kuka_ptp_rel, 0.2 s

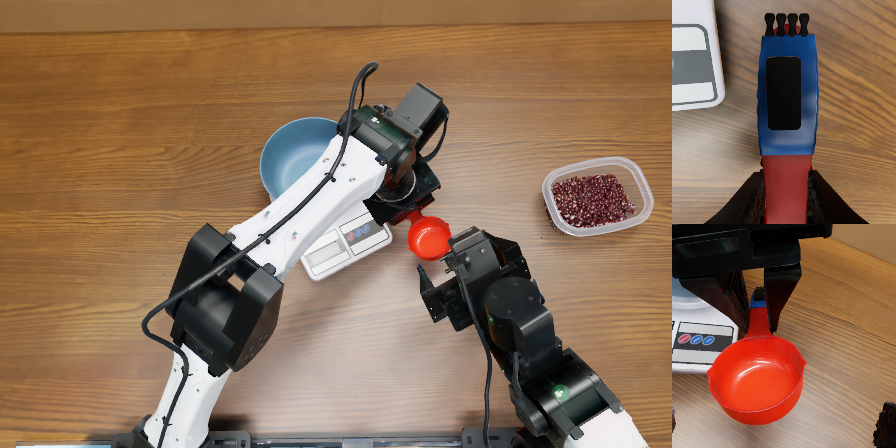R joints 29 41 18 -9 8 -7, 258 -139 158, 82 27 -50, 42 -88 20, 89. L joints -40 128 112 -63 13 -70, 346 -89 110, 0 -30 -95, 47 -84 26, 17. Camera 40 11 904, 34 1 -94, -1 -100 -2

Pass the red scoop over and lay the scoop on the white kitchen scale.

R: PTP_REL {A1 0.49, A2 1.62, A3 0.60, A4 -0.32, A5 -0.11, A6 -0.74}
L: PTP_REL {A1 0.00, A2 0.04, A3 -0.16, A4 0.37, A5 -0.12, A6 -0.08}
L: GRIP(0.0)
